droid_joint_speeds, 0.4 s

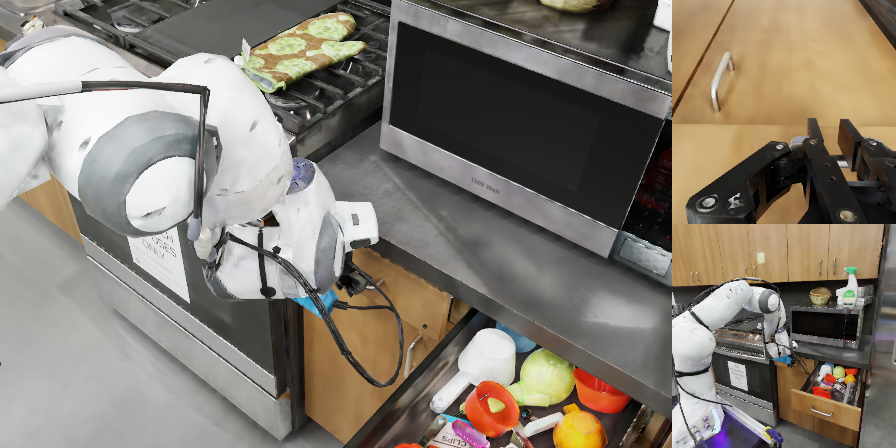R joints -6 59 8 -98 -45 179 34, 700 73 -107, 38 5 -92, -12 99 0, 21. Camera 127 -497 746, 52 54 -66, 73 -68 2

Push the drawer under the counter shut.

[0.03, 0.06, 0.00, 0.12, 0.01, -0.04, 0.01, 0.76]
